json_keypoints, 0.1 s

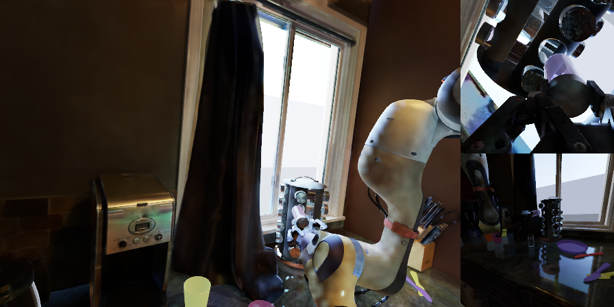R 577 -47 230, 81 -54 22, 57 66 -49, 44. Camera 52 587 523, 86 -51 -9, -50 -86 8
{"arm": {"points": [479.6, 17.1, 203.8, 559.3, -68.6, 245.5, 595.6, -26.3, 213.8]}}

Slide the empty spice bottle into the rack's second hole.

{"arm": {"points": [478.8, 12.6, 200.1, 570.6, -58.1, 233.6, 584.1, -42.2, 221.6]}}
